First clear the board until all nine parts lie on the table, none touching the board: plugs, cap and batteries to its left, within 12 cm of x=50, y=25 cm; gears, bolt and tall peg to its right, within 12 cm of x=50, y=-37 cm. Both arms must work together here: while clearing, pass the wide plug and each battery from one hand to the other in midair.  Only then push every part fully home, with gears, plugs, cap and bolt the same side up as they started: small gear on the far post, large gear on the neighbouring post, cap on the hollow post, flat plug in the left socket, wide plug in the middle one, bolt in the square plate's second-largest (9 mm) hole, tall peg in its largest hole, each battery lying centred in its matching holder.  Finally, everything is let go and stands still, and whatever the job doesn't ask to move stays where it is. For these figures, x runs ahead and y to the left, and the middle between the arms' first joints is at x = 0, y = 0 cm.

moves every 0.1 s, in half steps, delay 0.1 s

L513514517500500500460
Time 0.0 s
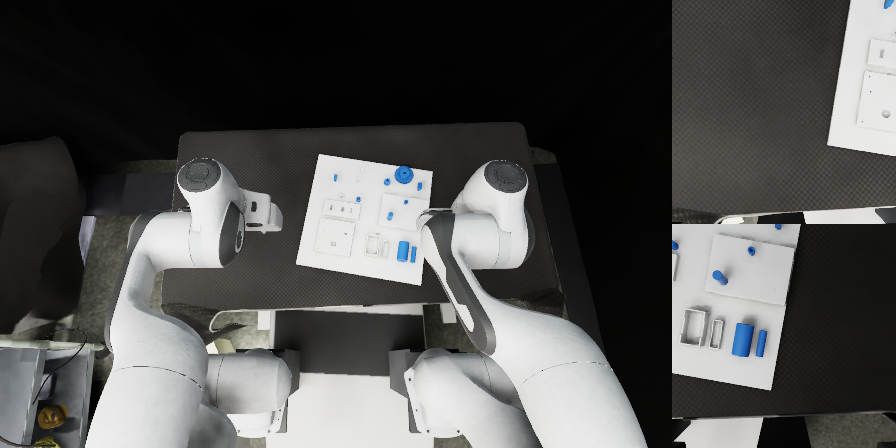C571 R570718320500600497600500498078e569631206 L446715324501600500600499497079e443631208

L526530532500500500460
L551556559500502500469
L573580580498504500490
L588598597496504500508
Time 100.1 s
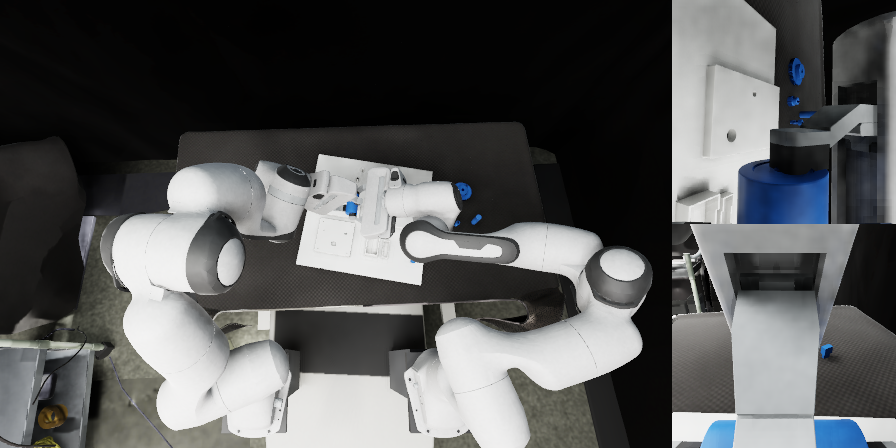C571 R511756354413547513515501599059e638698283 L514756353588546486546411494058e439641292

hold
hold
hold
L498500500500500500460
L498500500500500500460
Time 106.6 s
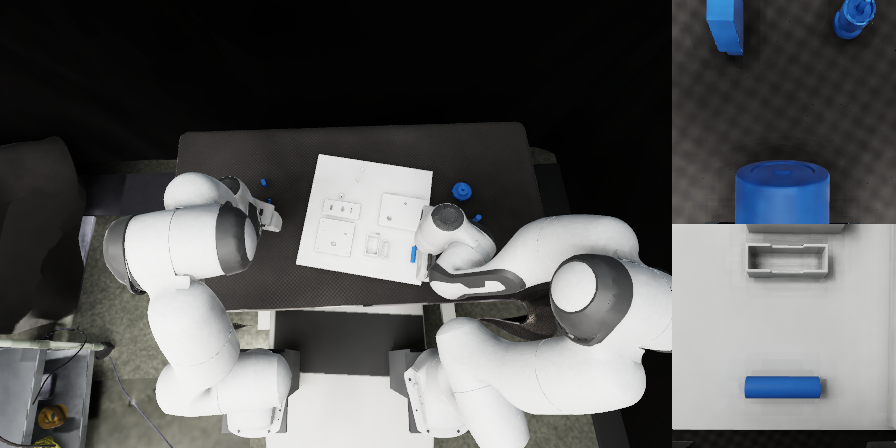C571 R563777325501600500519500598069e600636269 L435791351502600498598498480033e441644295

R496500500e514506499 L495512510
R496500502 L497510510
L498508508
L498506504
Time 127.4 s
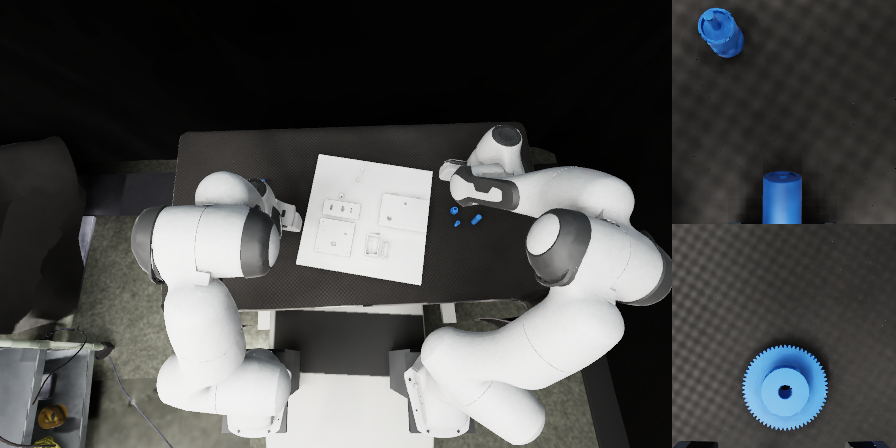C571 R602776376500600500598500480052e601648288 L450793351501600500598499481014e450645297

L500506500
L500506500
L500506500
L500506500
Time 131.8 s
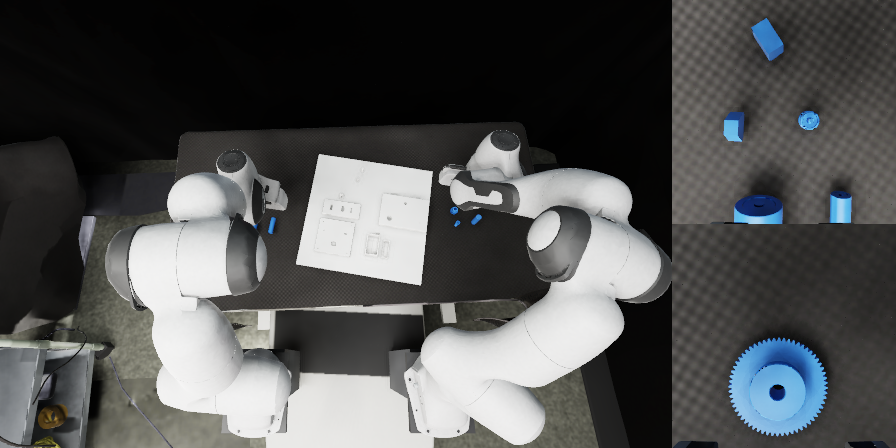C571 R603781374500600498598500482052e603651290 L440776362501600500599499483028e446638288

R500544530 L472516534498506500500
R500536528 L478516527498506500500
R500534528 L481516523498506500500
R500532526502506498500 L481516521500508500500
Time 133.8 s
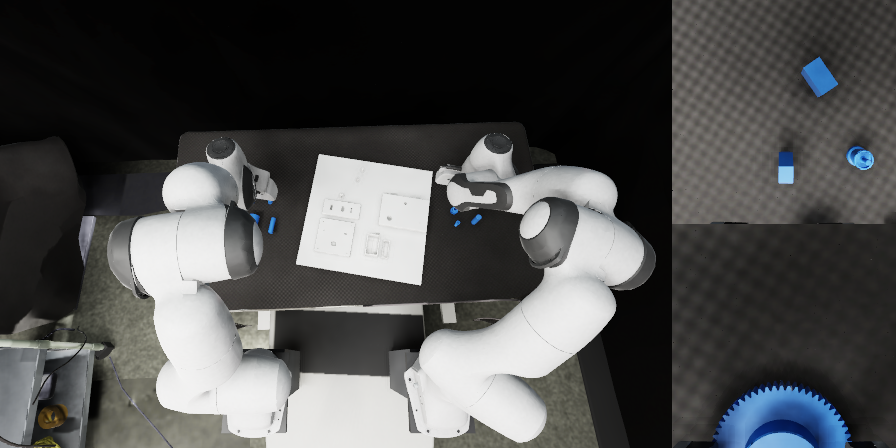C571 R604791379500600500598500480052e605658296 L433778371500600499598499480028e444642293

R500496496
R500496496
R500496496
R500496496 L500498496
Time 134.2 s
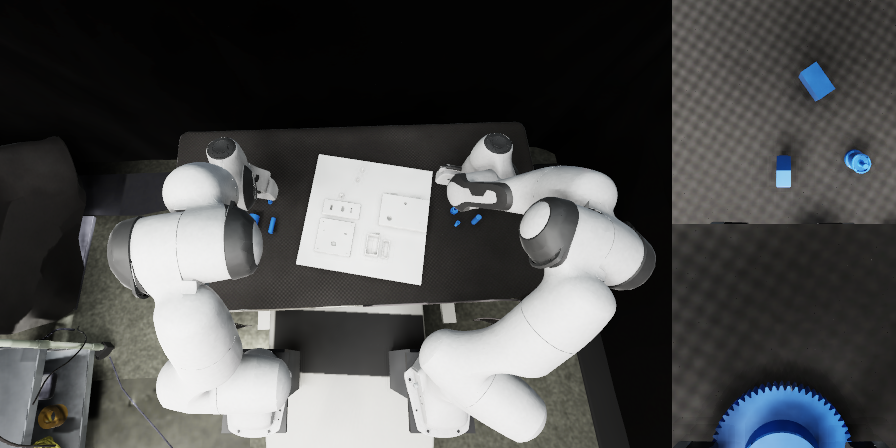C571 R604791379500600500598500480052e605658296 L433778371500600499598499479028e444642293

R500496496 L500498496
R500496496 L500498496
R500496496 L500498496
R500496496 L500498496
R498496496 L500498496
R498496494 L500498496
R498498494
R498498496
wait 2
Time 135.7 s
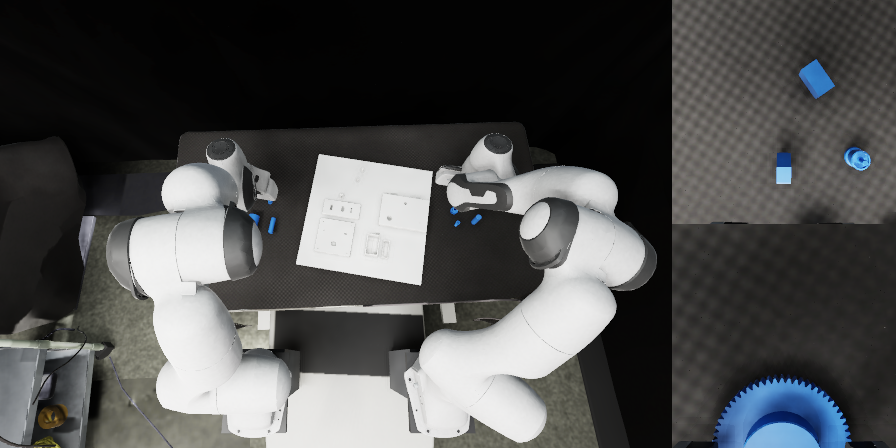C571 R603790378500600500598500480052e604658296 L433777370500600500598500480028e444642293

hold
R500502500500500502460
R500502500500500502460
R500502500500500502464
R498502500498500502468
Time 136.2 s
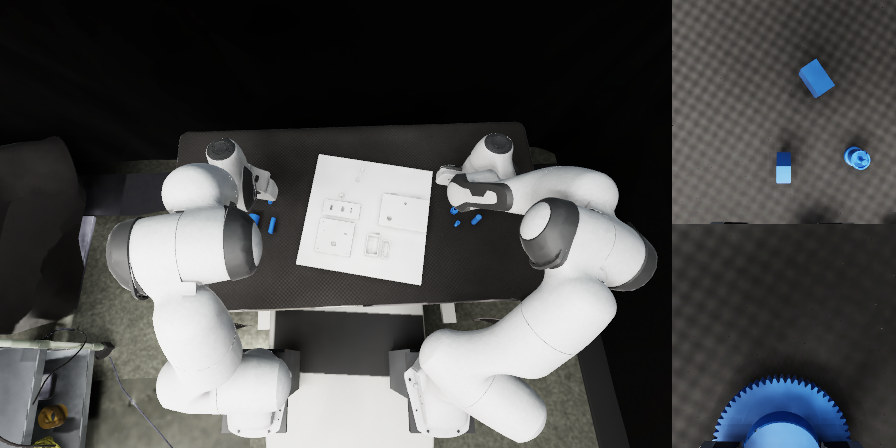C571 R604790378500600500598500480032e604658296 L433777370500600499598499480028e444642293

R498502502498498502468
R498502502500498502468
R496484502
R498468502
R488450501
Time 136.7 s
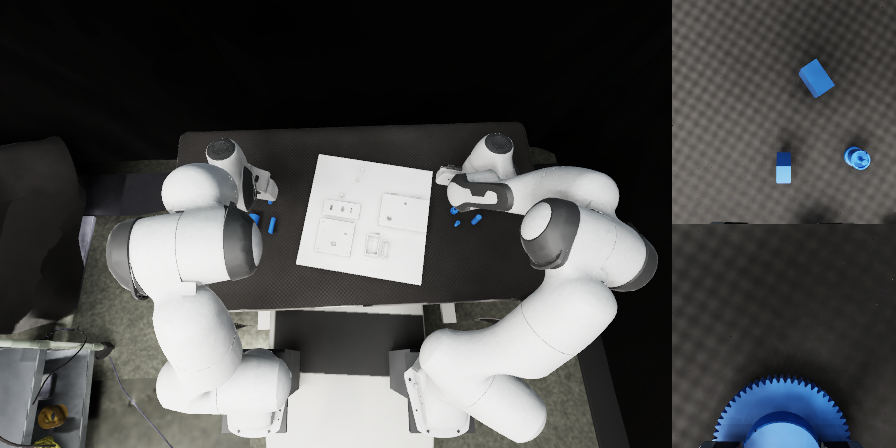C571 R603790379500600500598500480032e604658296 L433777370500600499598499480028e444642293

R480436501
R456438499
R434444500
R416462499
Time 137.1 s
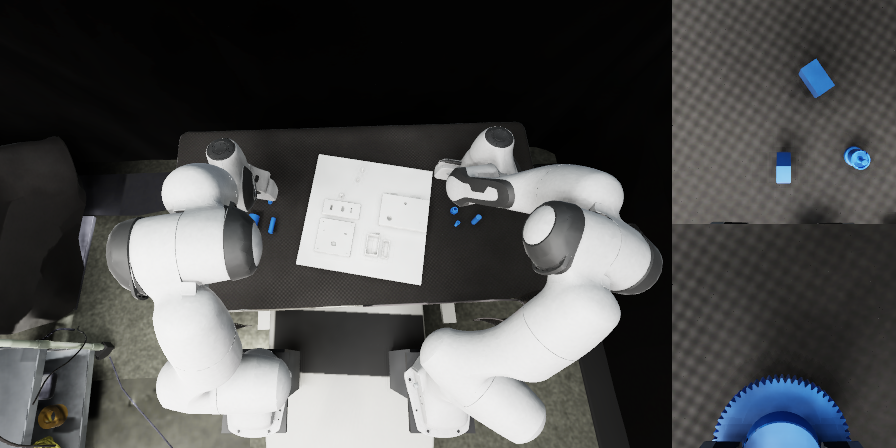C571 R601784380499600501598501480032e604655293 L433777370500600499598499480028e444642293

R406474501
R402484504
R401486506496502496490
R403486508496504496490
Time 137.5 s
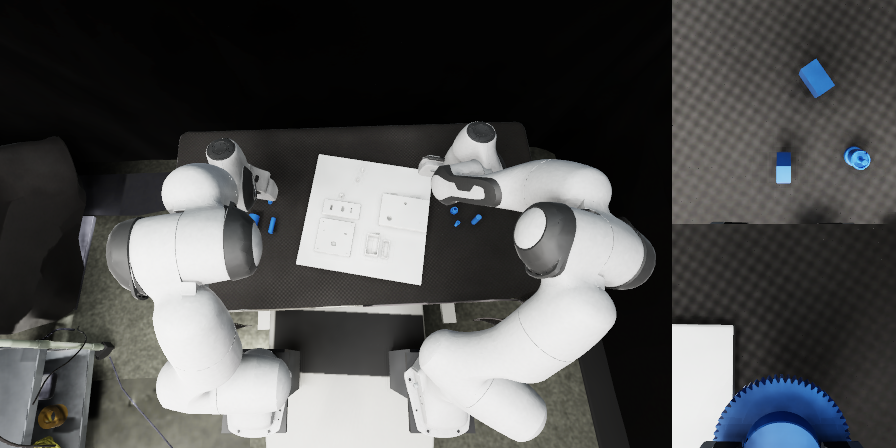C571 R586779382498600501598502482032e598652294 L433777370500600499598499480028e444642293

R405486509496504496490
R433486508498504496490
R433486510e451490511
R431486512e449492511
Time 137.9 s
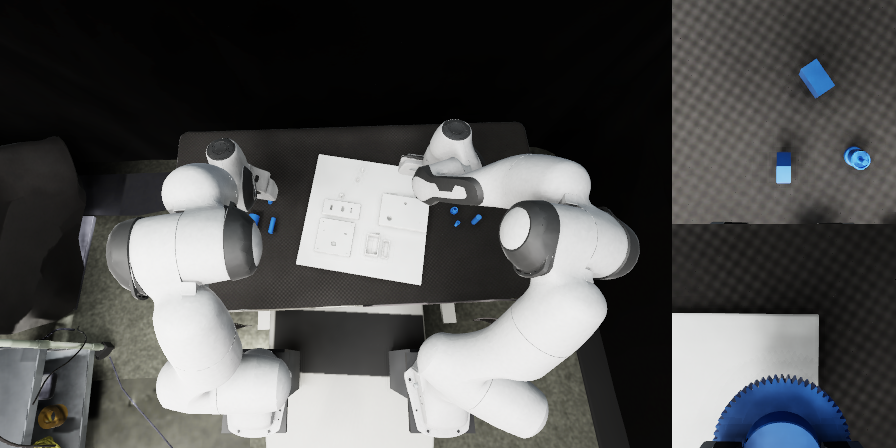C571 R572778382498600500598502482032e592651296 L433777370500600499598499480028e444642293

R419486515
R437486516498502494490
R435486518498502494490
R433488520498504494490
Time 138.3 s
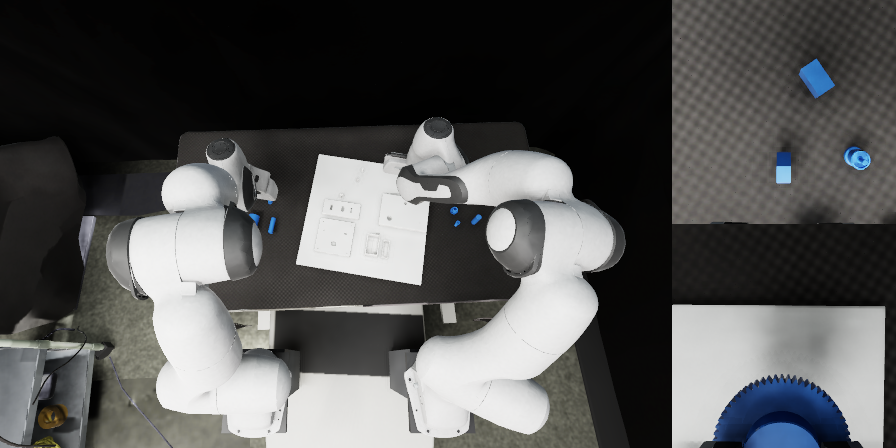C571 R561778383498600500598502482032e588651298 L433777370500600499598499480028e444642293

R423488522500504494490
R439492518500504494490
R433494520
R429496522
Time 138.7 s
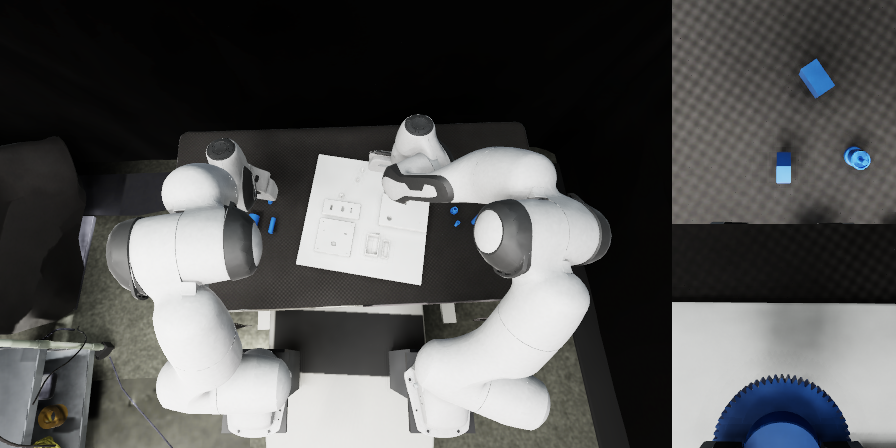C571 R549776384499600500598502482032e582651299 L433777370500600499598499480028e444642293

R418496525
R434500524
R428502526
R424504526
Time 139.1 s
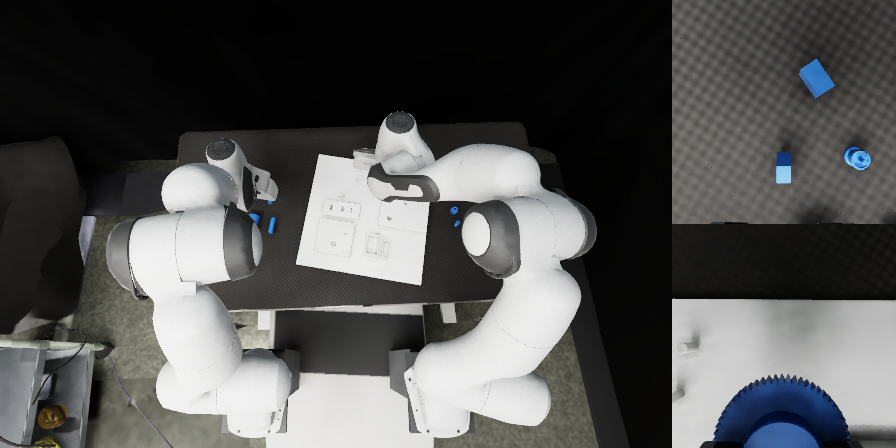C571 R538774385500600501598501482032e577651300 L433777370500600499598499480028e444642293

R418504529
R414512529
R414518529
R434538524 L502524504500504500500
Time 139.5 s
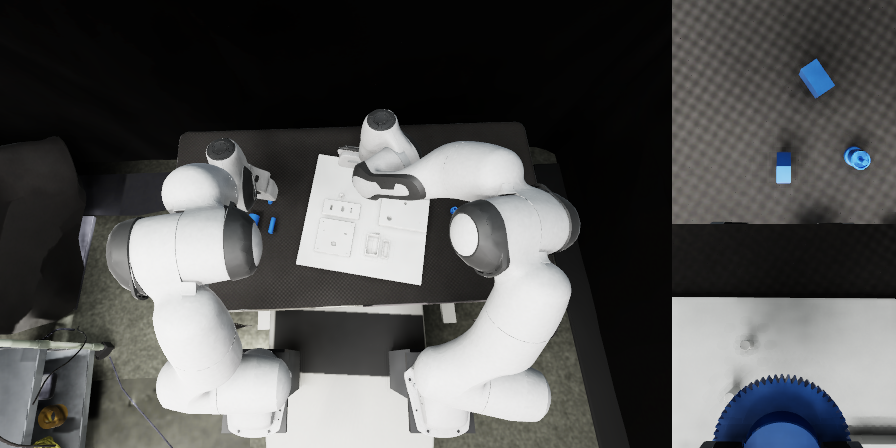C571 R526773387500600501598500481032e573653302 L433777370500600499598499480028e444642293

R457550524 L504540508
R479554523 L503548510500506500500
R493548524 L503554516502506500500
R497536524 L501550520502506498500
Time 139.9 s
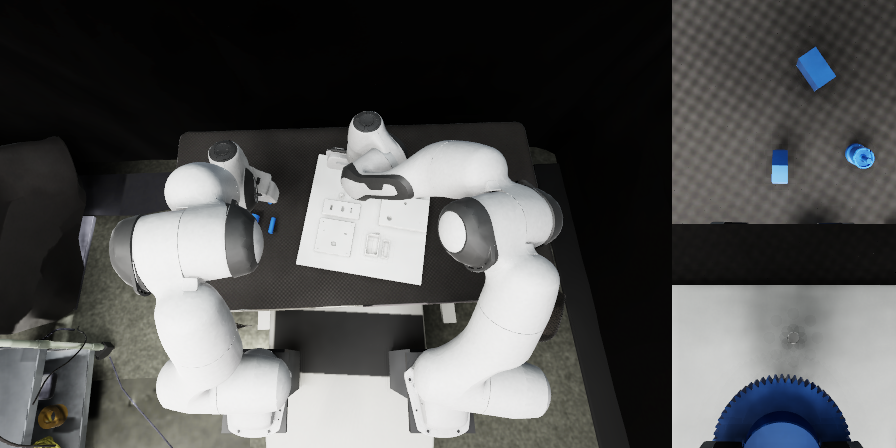C571 R519778387499600499598501481032e570657306 L434781370500600498598499479028e444643295

R497526522 L501544520504506498500
R495520520 L499538520504504498500
R495516520 L497532520504506498500
R493514520 L497524518504506498500
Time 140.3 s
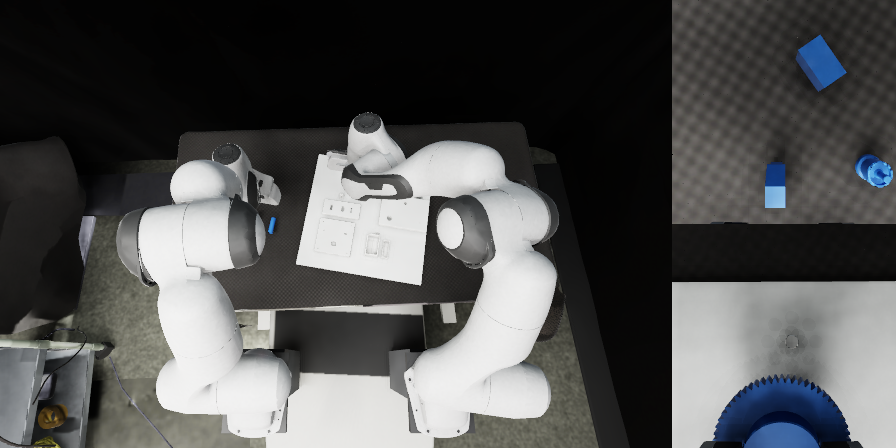C571 R520780388499600498598501481032e570660307 L434786370500600497598499479028e444647299

R495518520 L499524518506506498500
R495522520 L499524518506504498500
R495524518 L499526516506504498500
R495522518e477516511 L499520514504506498500
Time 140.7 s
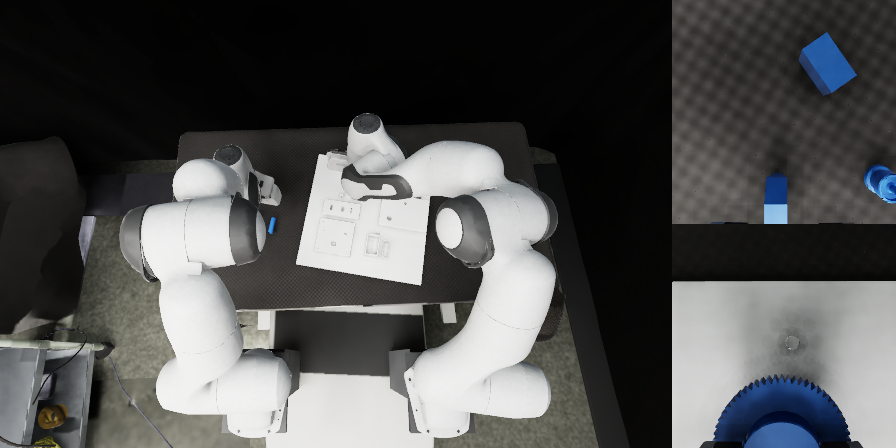C571 R520781388499600498598500481032e569660307 L434788371500600497598499479028e444649300

R493518520 L497516514504506500500
R493514520 L497510514504506500500
R491510518 L497508514504506500500
R493510518 L497506512504506500500
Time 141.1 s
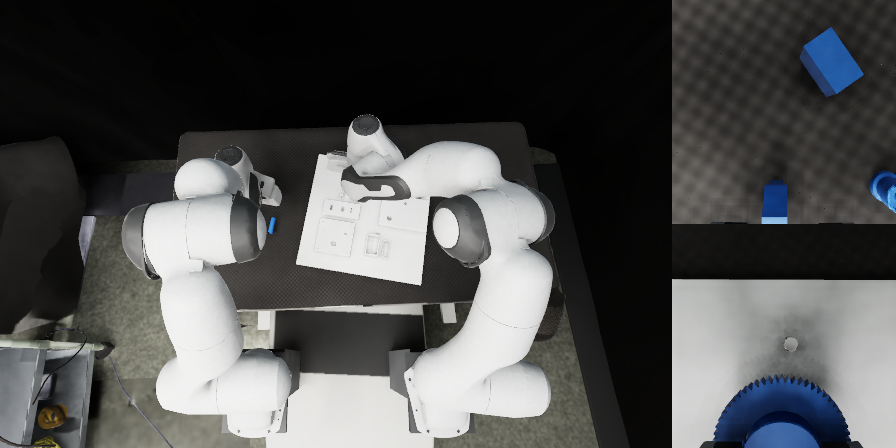C571 R520783388500600499598499481032e568661308 L434790371500600497598499479028e444650302

R493510516 L497506512504506500500
R495508510 L497506510504504498500
R498504506 L498506506
L500504504
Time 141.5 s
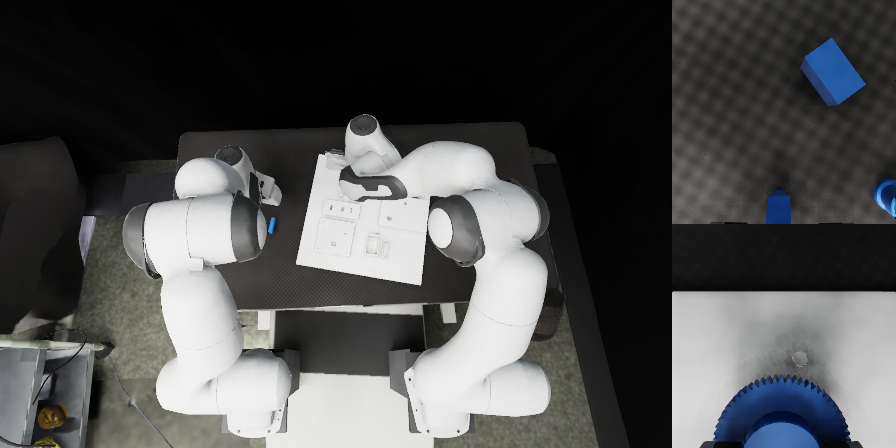C571 R519784390501600500598499481032e567662309 L434791372500600499597499477028e444651302

hold
hold
hold
hold
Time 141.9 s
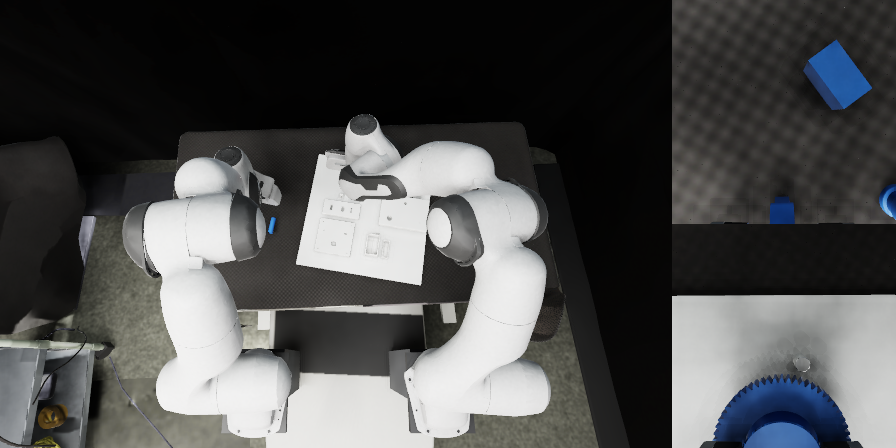C571 R519784390501600500598499480032e566662309 L434791373501600499597499477028e443651303

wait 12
R500498496
R498496494
R498496494
R498496494
R498498496
R498498496
R498498496
hold
hold
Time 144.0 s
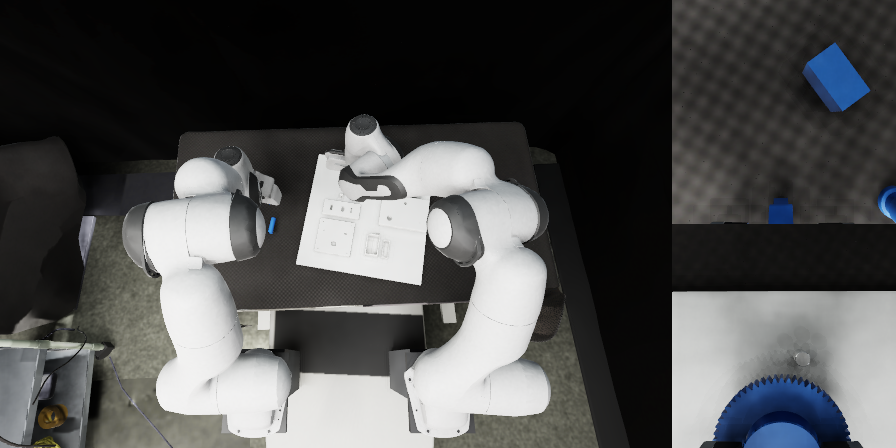C571 R519784390501600500598499480032e566662309 L434791373501600499597499477028e443651303

hold
hold
hold
hold
hold
R502500502
hold
hold
hold
hold
hold
hold
hold
R498500502
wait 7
R500504502
R500506502
R500508502
R500510502
R500514504
R498518506
R498522506
R498526506
R500528508
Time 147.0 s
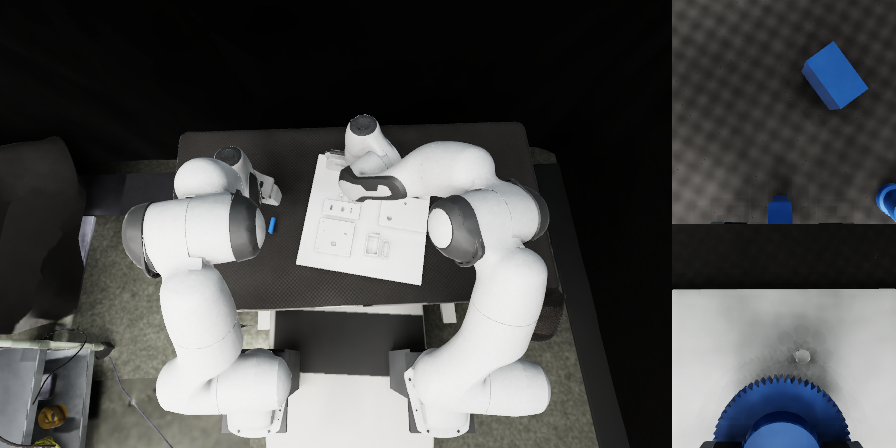C571 R519784389501600500598499480032e567662309 L434791373501600499597499477028e443651303

R500528508
R500532506
R500534506
R500534504
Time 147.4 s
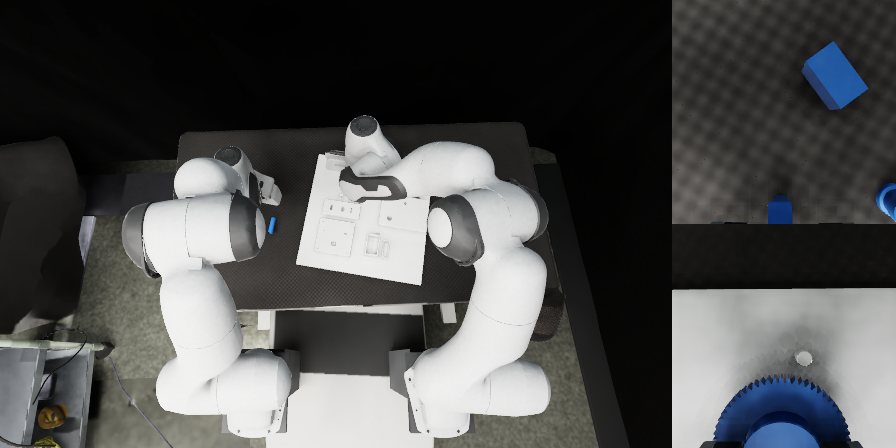C571 R519785390500600500598500480032e567662309 L434791373501600499597499477028e443651303

R500532504
R500530504
R500528504
R500526504
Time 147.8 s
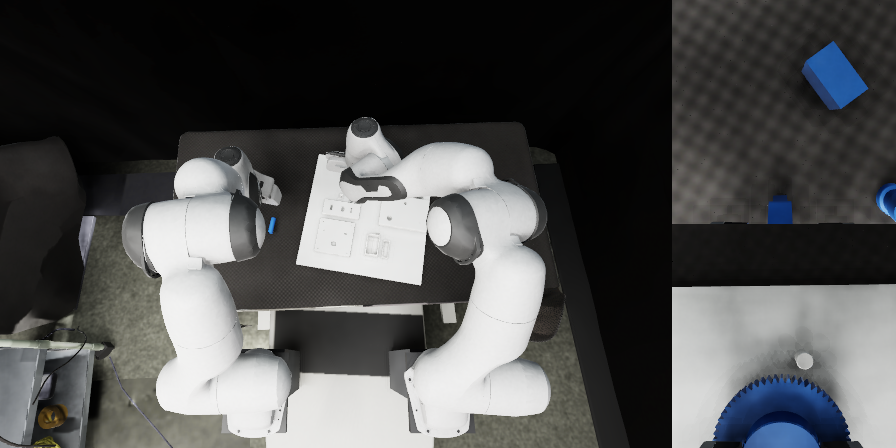C571 R519786390499600500598501480032e567664310 L434791373501600499597499477028e443651303

R500524504
R498522504
R498520504
R498518504
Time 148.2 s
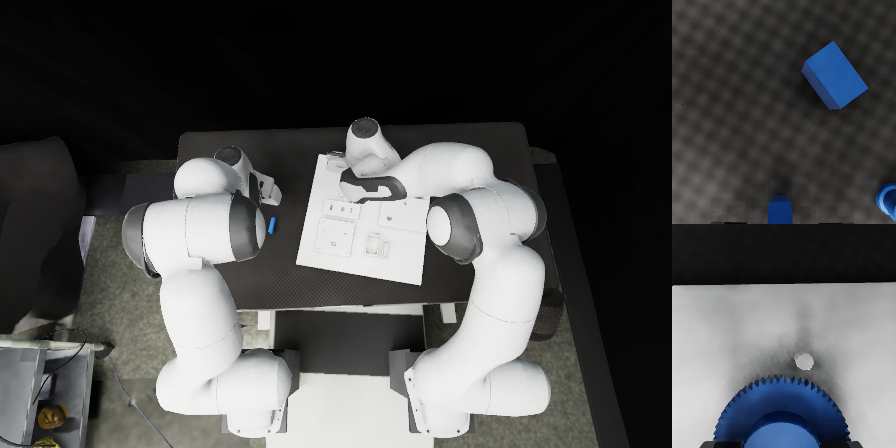C571 R519787390499600500598501480032e567664310 L434791373501600499597499477028e443651303

R498514504
R498508504
R500508502
R500508502
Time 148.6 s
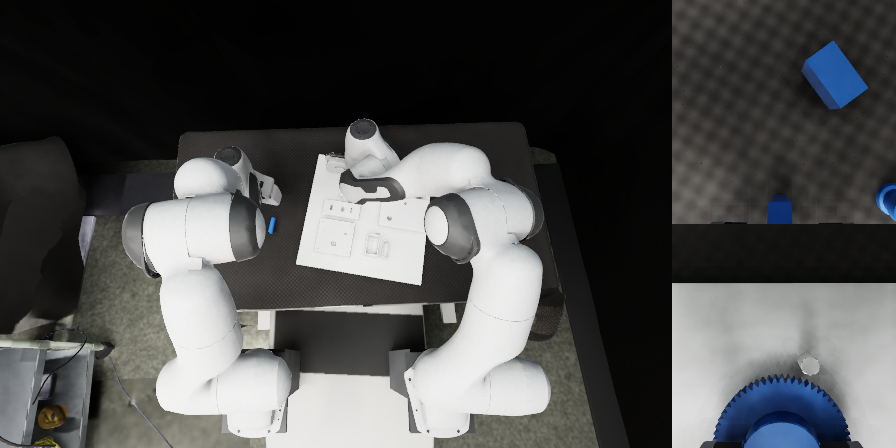C571 R519788390500600500598500481032e566665311 L434791373501600499597499477028e443651303

R500508502
R500508502
R500502502 L498500500
R500498502
R500498502500500500514 L498500500500500502472
R500498500500500500513 L498500500500500502472
R500498500500500500513 L498500500500500502487
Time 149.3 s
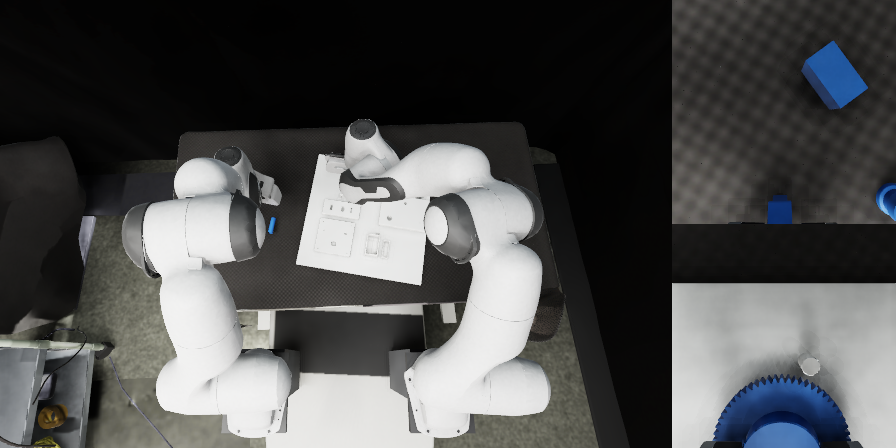C571 R519789390500600500598500481037e566665311 L434791373501600499597499477012e443651303

L498500500500500502492
R502492504 L498500500500500502492
R502490506 L498500500500500502492
R502490504
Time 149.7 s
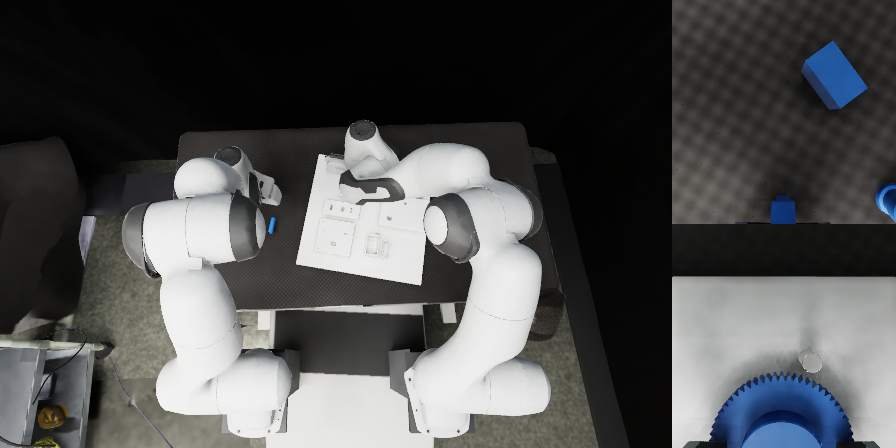C571 R519789389500600500598500481045e566665311 L434791373501600499597499477009e443651303

R502492502
R502494498
R502494498
R502494496
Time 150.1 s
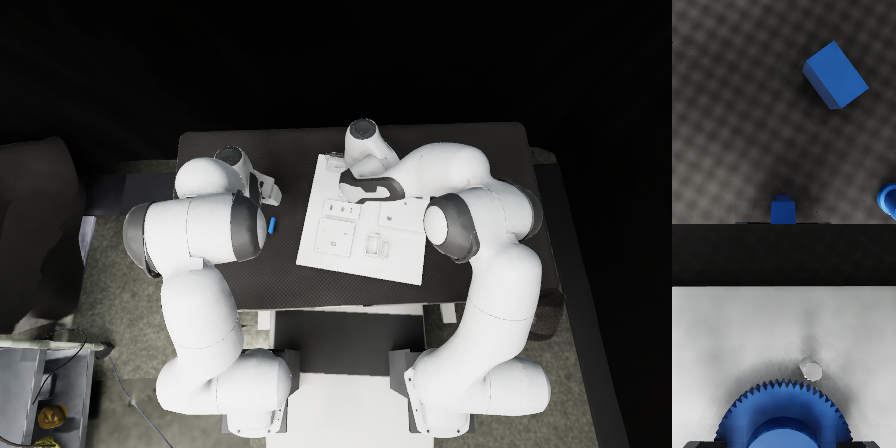C571 R519789390500600500598500481045e566665311 L434791373501600499597499477009e443651302

R502472496
R502450496
R513434491 L500484500
R523424483 L500466500
R544436469 L506446498
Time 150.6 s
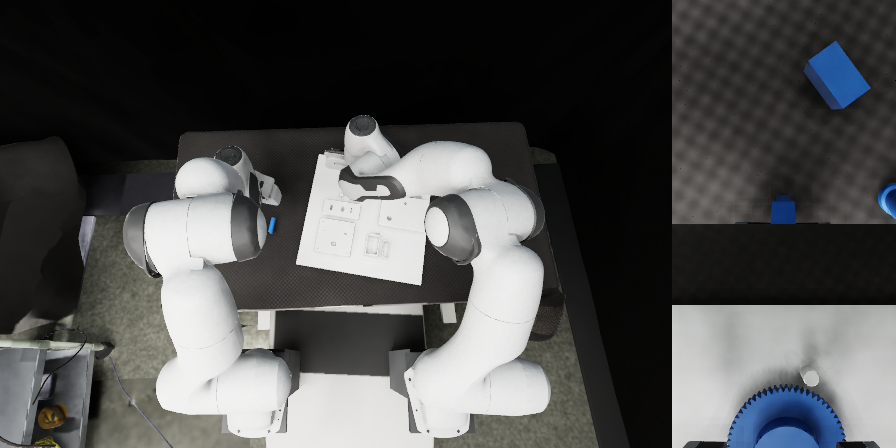C571 R519784392501600503598500481045e566663309 L434791373500600499597500477009e444650302

R563450456494500502500 L512430497
R581470445492498502500 L524434493
R592484437492498504500 L533444490
R590490437494498504500 L535458486
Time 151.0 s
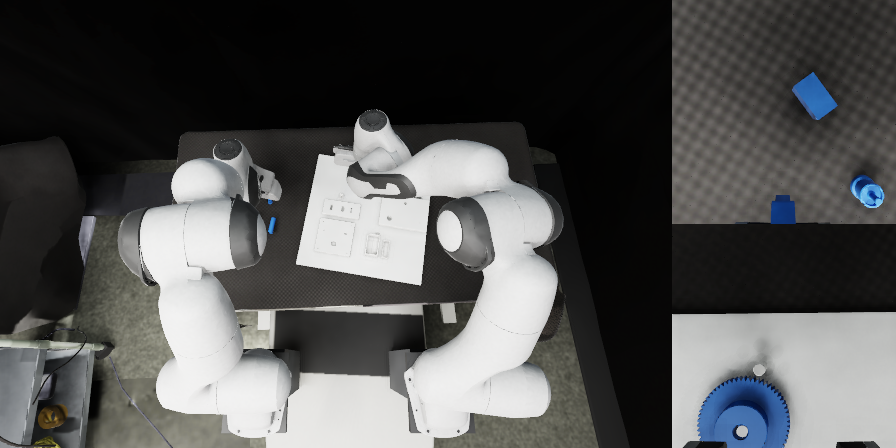C571 R525777391502600503598499479045e569657305 L435784374500600499597500477009e444647299

R588492439496498506500 L543474484
R586492439498496506500 L551484485
R586490439498496506500 L557488485500498500492
R565490448498496506500 L545492489
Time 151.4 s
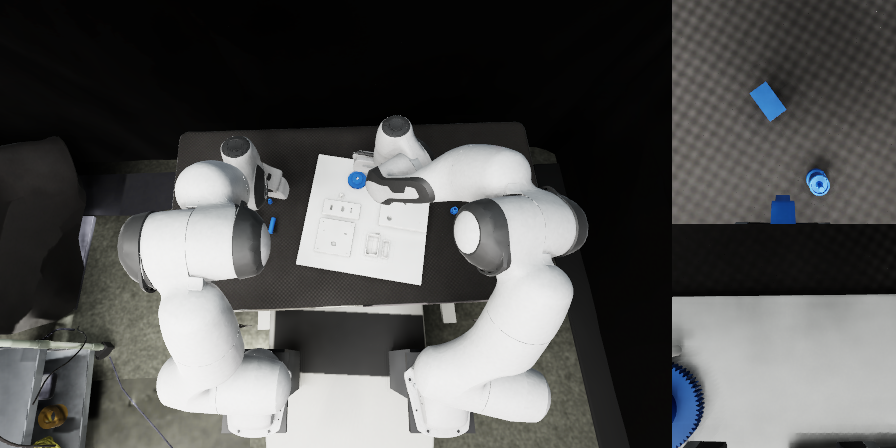C571 R541778384503600501598498479045e576652301 L442779373500600499597500477009e447643295

R565490448498496506489 L557492487
R567490448500496506489e518464459 L567492488
R575490444500498506500e519462457 L581492487
R565490452500498504506 L569492488
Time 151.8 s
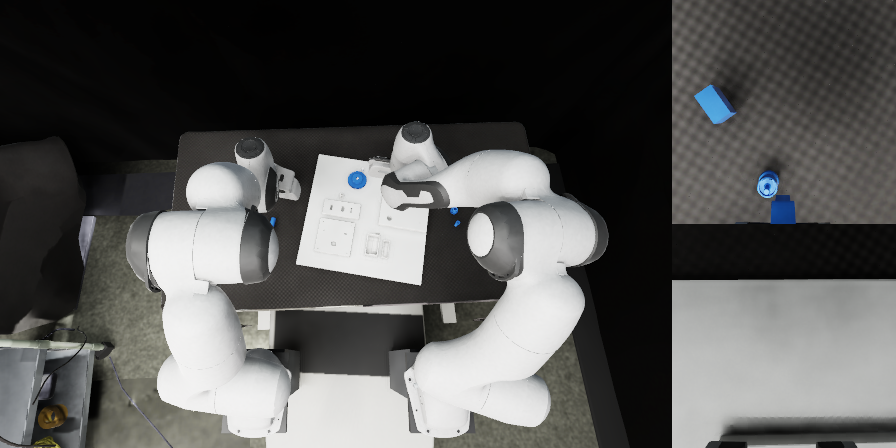C571 R552778379502600500598498480031e580649297 L451778371500600499598500478009e451643293

R571490450 L573492488500498498492
R575490450 L575494486
R585492447 L585494487
R571494454 L571494488
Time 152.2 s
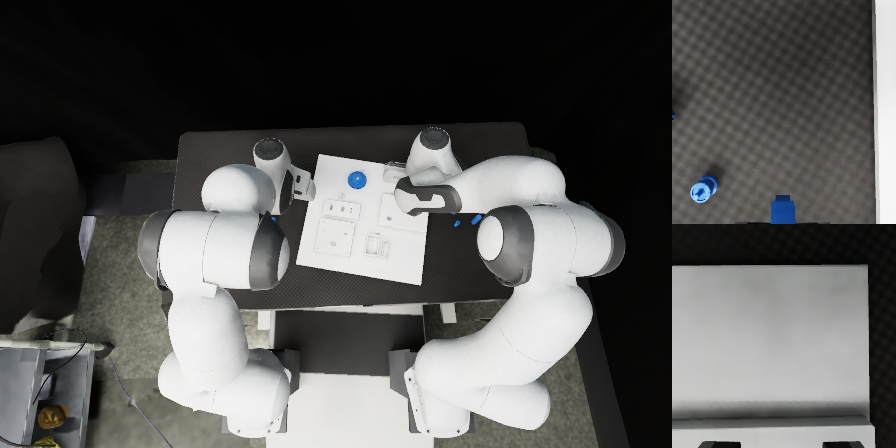C571 R562777375502600500598498480033e583646294 L463778370500600499598500479009e455642292

R573494452 L575494488
R573494450 L579492489
R581494447 L587492489500498498492
R567494454 L573492492
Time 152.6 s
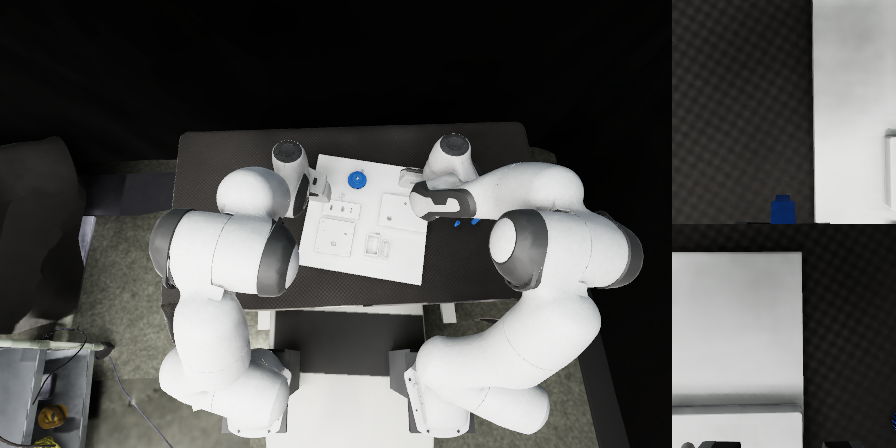C571 R574777370502600500598498480033e587644290 L474778368500600499598500479009e459642291

R571494454 L576492494
R573494452 L578494497
R573494452 L578494499
R571494454 L578504501500498498492
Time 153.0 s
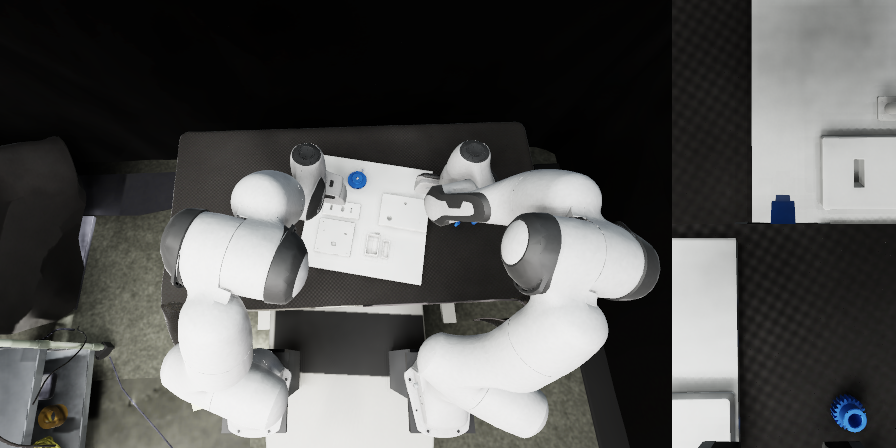C571 R585777365501600500598498480033e590642287 L485777366500600499598500480009e463642290

R561494457 L570512502
R538494466 L552516505
R519494475 L534530508
R505494482 L521538511
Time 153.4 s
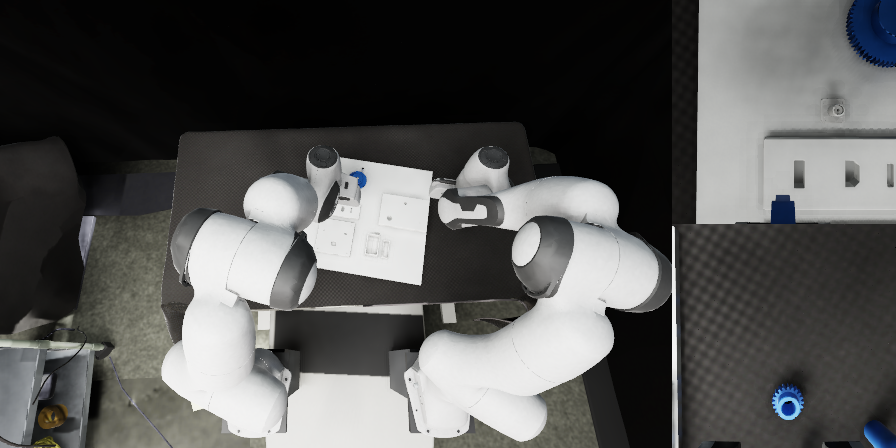C571 R594777362501600500598499479033e593641284 L494777364501600500598499481009e466643289

R499494484 L517544513
R497496486 L517542515
R497496486 L517534515
R497496486 L517530515
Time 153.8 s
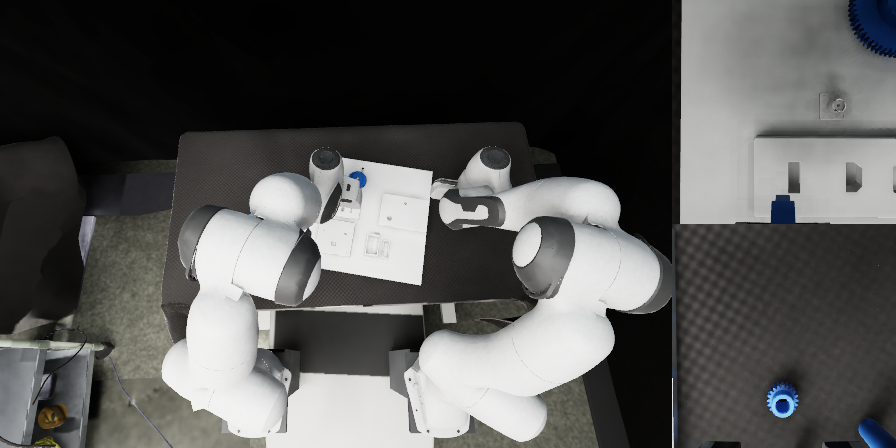C571 R595777361501600500598499480033e593641283 L495781364500600498598500481009e467645291

R499496486 L515530515
R501496490 L515526515
R502498494 L515528515
L515530515
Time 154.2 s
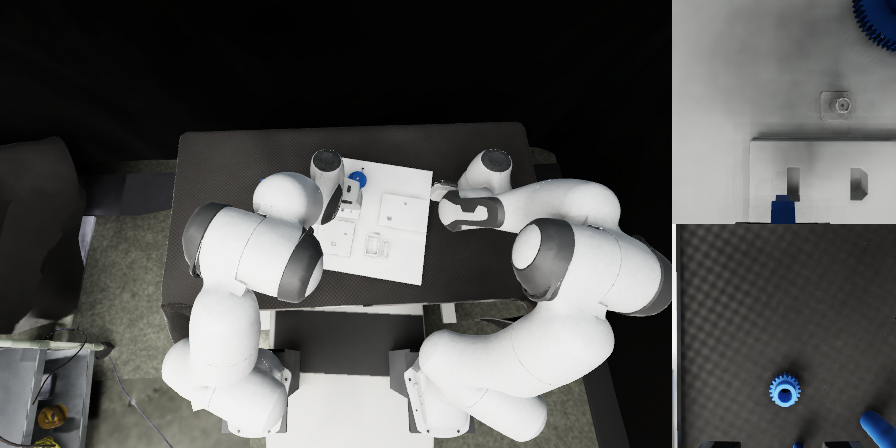C571 R594776360500600500598500481033e592640283 L495783364499600498598500481009e468646293

L515526515
L515522515
L513516515
L513512515
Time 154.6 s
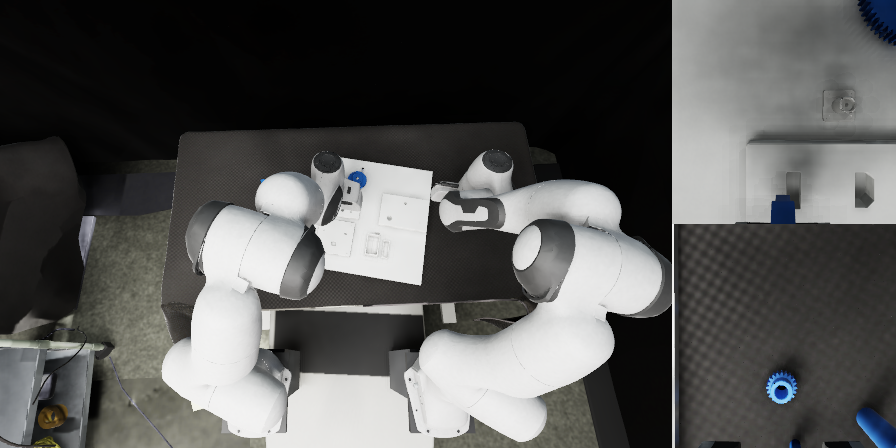C571 R595776359500600500598500481033e592640282 L495785364499600498598500481009e469648294

L511510513
L505508510
L502506506
L498502504
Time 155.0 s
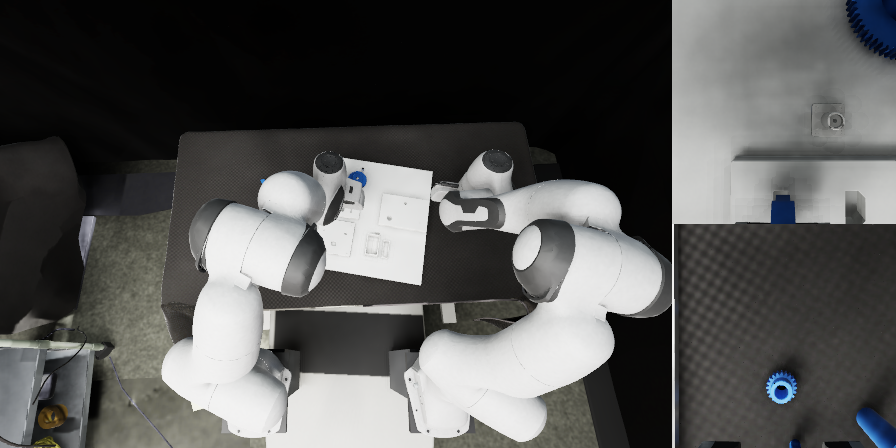C571 R595776359500600500598500481033e592640282 L497786365501600500598499480009e469649295

hold
hold
L500496498
L500496496
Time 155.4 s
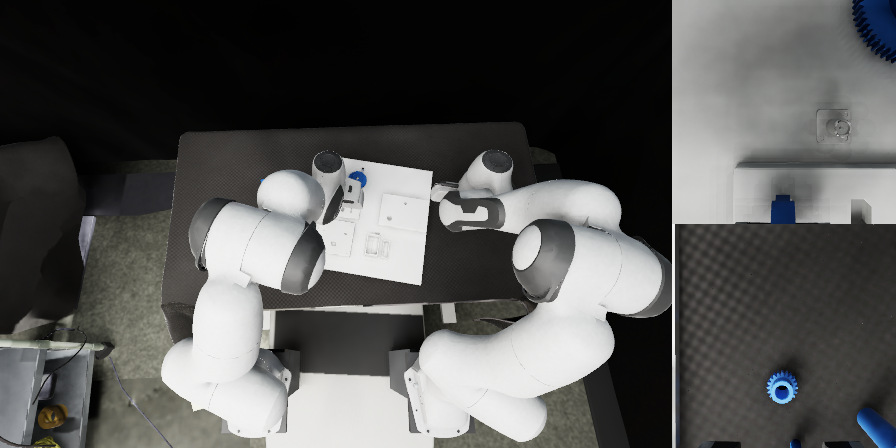C571 R595776359500600500598500481033e592640282 L497787366501600500598499481009e469649296

L500498496
L500498496
L500498498
L498498498
L498498498
L498498498
L498498498
L498498498
L498498498
L498498498
L498498498
L498498498
L498498498
R500520504 L498498496
R502538506 L498498496
R502546508 L498498494
R505552510 L500498496
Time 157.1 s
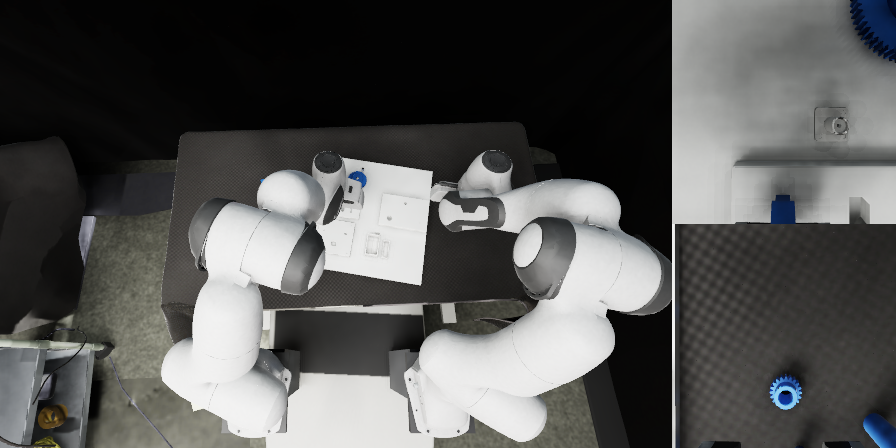C571 R594778360499600500598501481033e593641284 L497787366501600499598499481009e469649296

R505548510
R503542512
R503534510
R503528510
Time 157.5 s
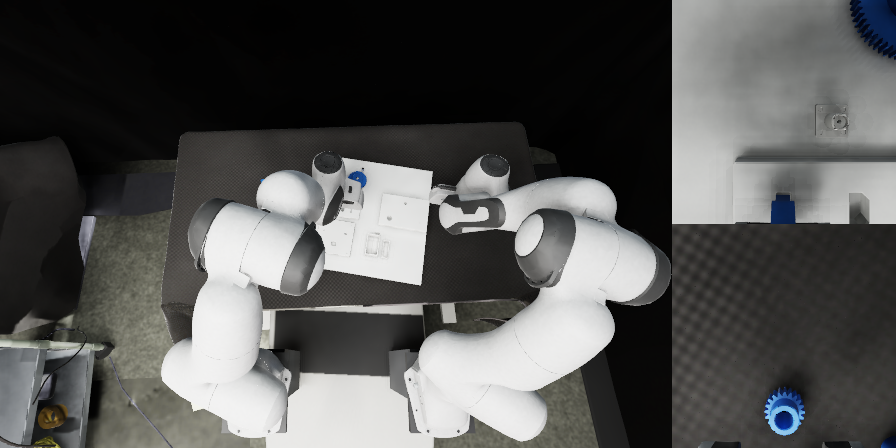C571 R595785360498600500598502481033e596645288 L497787365501600499598499481009e469649296

R504520508
R504518508
R504518506
R504520506
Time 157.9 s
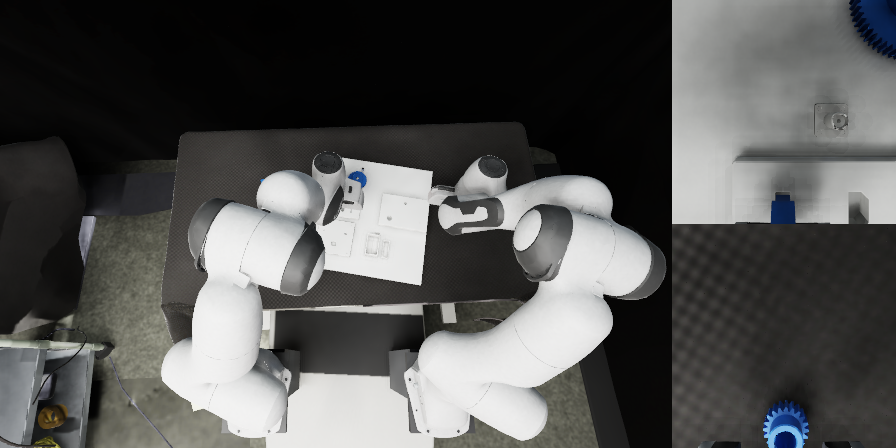C571 R595788361498600500598502481033e597648290 L497787365501600499598499481009e469649295

R504516506
R504510504
R504506504
R504502504
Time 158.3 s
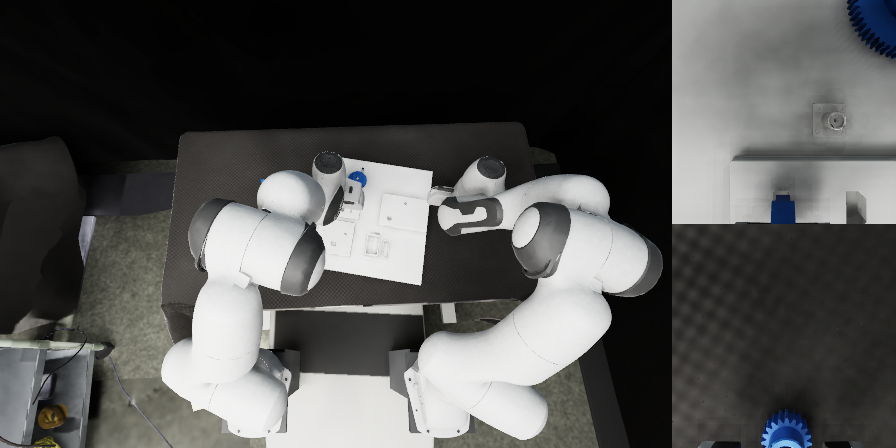C571 R595790362498600500598502481033e597649292 L497787365501600499598499481009e469649295

R504500502
R504500502
hold
hold
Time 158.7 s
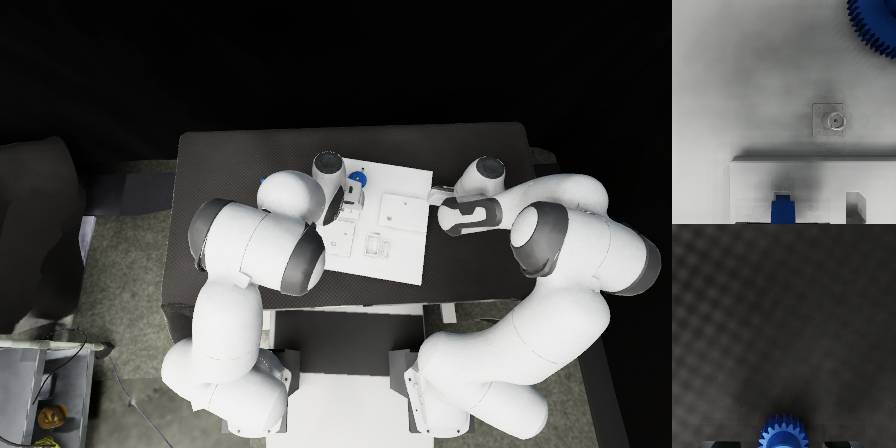C571 R595790362499600500598501481033e597649292 L497787365501600499598499481009e469649295

hold
hold
hold
hold
